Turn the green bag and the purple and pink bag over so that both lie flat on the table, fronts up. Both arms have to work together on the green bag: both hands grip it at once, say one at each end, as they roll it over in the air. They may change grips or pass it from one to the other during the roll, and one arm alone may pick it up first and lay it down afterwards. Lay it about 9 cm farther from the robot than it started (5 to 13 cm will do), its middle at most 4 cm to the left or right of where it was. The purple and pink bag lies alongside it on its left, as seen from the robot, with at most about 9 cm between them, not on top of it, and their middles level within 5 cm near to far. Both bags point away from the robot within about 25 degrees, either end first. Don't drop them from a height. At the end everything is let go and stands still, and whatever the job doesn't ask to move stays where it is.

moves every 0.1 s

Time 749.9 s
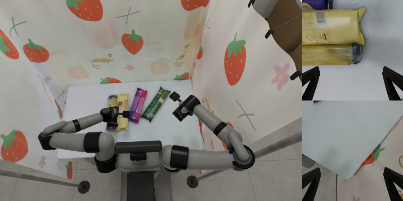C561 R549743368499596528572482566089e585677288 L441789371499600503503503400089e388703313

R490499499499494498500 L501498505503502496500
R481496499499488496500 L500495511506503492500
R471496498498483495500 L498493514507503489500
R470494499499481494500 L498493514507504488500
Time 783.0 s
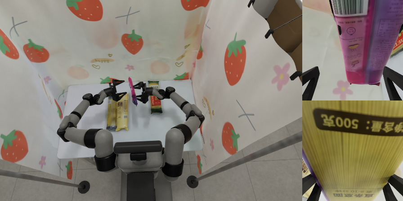C561 R470765412401514502488411543077e563733350 L458762422589514544507590457091e395726330

R506506505505498489490 L490507494498501503500
R499507506507496485490 L499506494497502503500
R498508507507497484490 L499506494497501504500
R499509507507497484490 L498507493497501504500
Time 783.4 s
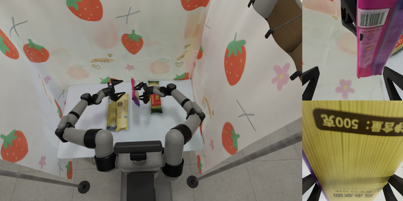C561 R473773414407537500466413535077e563729352 L457760421589514543507590457091e394724328

R499510507507497484490 L495510493497501505500
R499510508508497483490 L495511494497501505500
R498510508508497483490 L496509493497501505500
R498509508507496484490 L496509493496501505500
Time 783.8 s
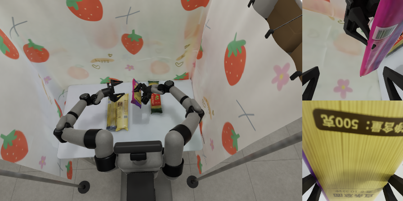C561 R475781416420560500442422524077e561724353 L456760419589517541503589455091e393722327

R498510508507497484490 L495509493496501506500
R498510508507497483490 L495508494496501506500
R499511507507497483490 L495508493497501505500
R497509508508496484490 L495509493497501505500
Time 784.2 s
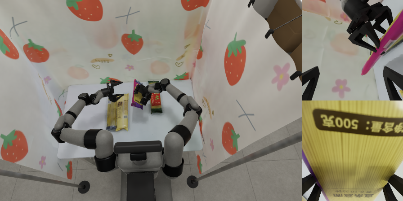C561 R477789418438578504423438515077e557721355 L456760417589522540499588453091e392719326

R497510509508496483490 L495510493496501506500
R497510509507497483490 L495510494496500505500
R498511509507497483490 L495508494497500505500
R499511509508497483490 L495509494497501505500
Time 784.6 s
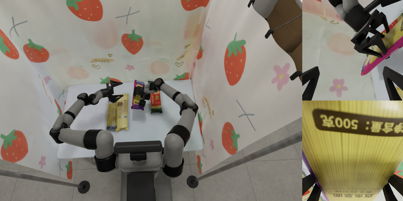C561 R479796421459591510409459506077e552719357 L455760416589526538495587451091e392717325

R498512509508497483490 L495509494497501505500
R498511509507497483490 L495508494497500504500
R497511509507497483490 L495509494497500504500
R498514510508497482490 L495510495497501504500
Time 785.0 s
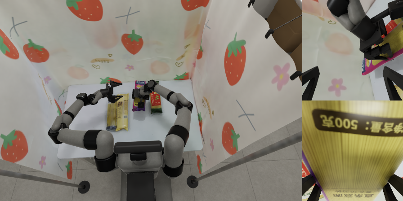C561 R481804423484597518401483499077e545719359 L455760415588529537493586450091e391715324

R498518509508497482490 L496509495497501504500
R496521506505498489490 L496509496497500504500
R494521504503499495490 L496509496497500503500
R496520503502499497490 L496509497498500503500
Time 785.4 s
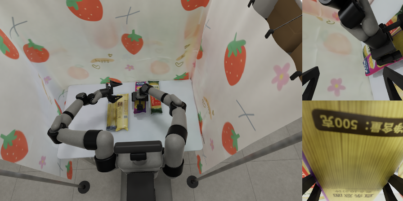C561 R482813425499597524400500496077e538722360 L454760414588530537492586449091e391714324

R496516503 L497510496498500503500
R493511503501499500490 L496510496498500503500
R492504502 L496510497498500503500
R492502502 L497508498498500503500
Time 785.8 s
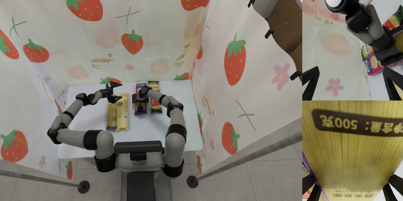C561 R482819425501597524400502496077e535726360 L454761413587532536490585448091e391714323

R493502503 L498506498
R492503502 L498503499
R493502502
R493501504 L499500499
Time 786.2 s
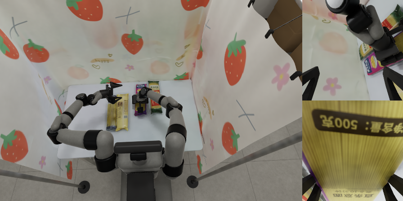C561 R482821425501597524400502496077e534727360 L454762413587534536489584447091e391714323

R493501504
R494502502
R494501501501500502514
R494499501501500502513
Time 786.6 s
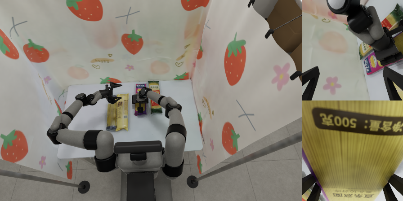C561 R482822426501597525400502496083e533727360 L453762413587534536489584447091e391714323

R495499501501500501511
R495499500
R495499500
R496500500
R496500500
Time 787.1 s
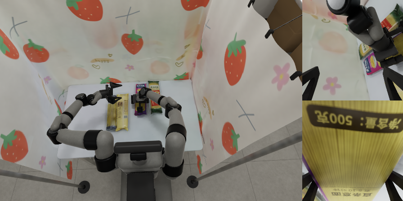C561 R481822426501597526400502496088e533728360 L453762413587534536489584447091e391714323

R498499500
hold
hold
hold
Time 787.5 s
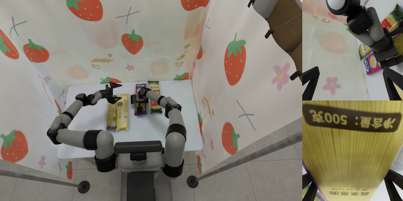C561 R481822426500597526400501496088e533727360 L453762413587534536489584447091e391714323

hold
R500495499
R499491497
R500482496
R502475495
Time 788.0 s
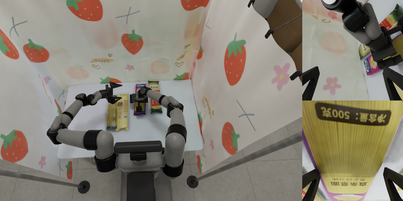C561 R479816425498597526400499496089e536724360 L453762413587534536489584447091e391714323

R503467492
R507462490
R509458488
R508456487
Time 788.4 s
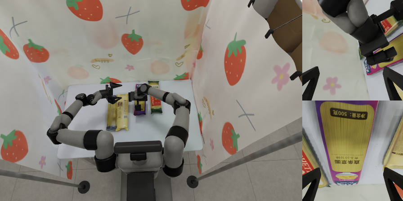C561 R478800419497596526400499495089e544715359 L453762413587534536489584447091e391714323

R507462488
R507468490
R508484494
R507497498
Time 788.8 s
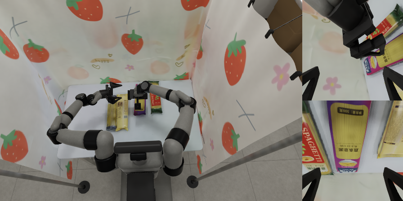C561 R479789417498596527400499495089e548707357 L453762413587534536489584447091e391714323

R505502499
R504503498
R504503498
R504503498
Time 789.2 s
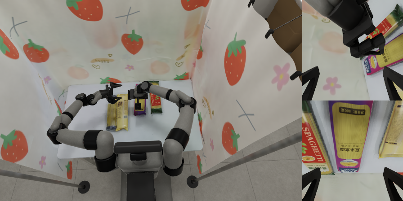C561 R480789417499596527400500495089e548707357 L453762413587534536489584447091e391714323

R503502498
R502501499
hold
hold
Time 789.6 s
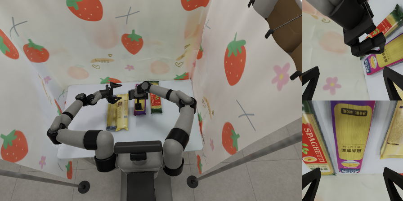C561 R480789417499596527400500496089e549707357 L453762413587534536489584447091e391714323

hold
hold
hold
hold
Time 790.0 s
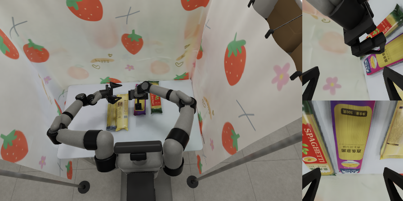C561 R480789416499596527400500496089e549707357 L453762413587534536489584447091e391714323

hold
hold
hold
hold
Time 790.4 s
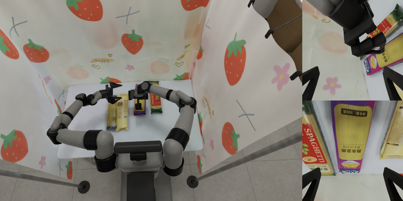C561 R480790416499596527400500496089e549707357 L453762413587534536489584447091e391714323

hold
hold
hold
hold
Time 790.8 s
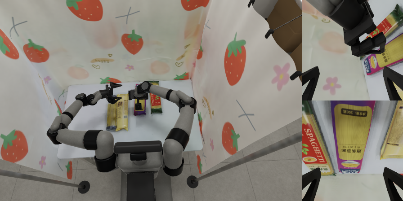C561 R480790416499596527400500496089e549707357 L453762413587534536489584447091e391714323

done
